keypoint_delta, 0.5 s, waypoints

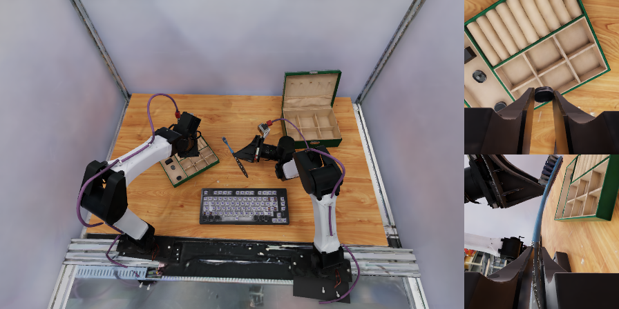R -2 848 506, -97 -4 25, 4 95 31, 9. L -180 850 516, 0 84 54, 100 -4 6, 19. Camera 954, -2 86 51, 100 3 0

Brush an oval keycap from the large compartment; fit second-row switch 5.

R501507501500509505500492500 L536469544551508450593510471
